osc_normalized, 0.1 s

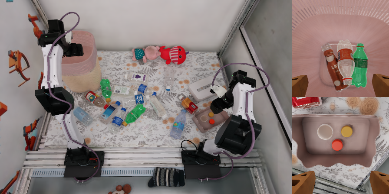R 223 -406 154, 4 -1 -100, 44 -90 3, 63. L 501 382 267, 54 10 -83, 14 -99 -3, 75. Camera -167 4 958, 49 -2 -87, -1 -100 2

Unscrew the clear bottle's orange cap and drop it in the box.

[0.007, 0.003, 0.025, -0.001, -0.006, 0.000, -0.50, -0.038, -0.006, 0.107, -0.003, -0.064, 0.008, -0.63]
